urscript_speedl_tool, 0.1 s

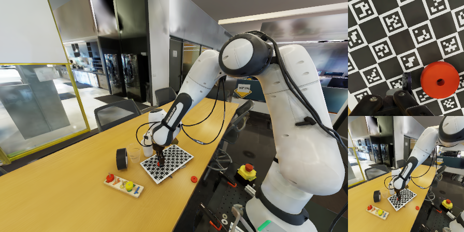R -69 580 544, 5 100 -5, 33 -6 -94, 54. Camera 609, 1 43 90, 100 -3 0

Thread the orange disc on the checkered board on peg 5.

speedl(in_tool([0.000, 0.000, 0.000, 0.00, 0.00, 0.00]), a=5)
rq_move(213)
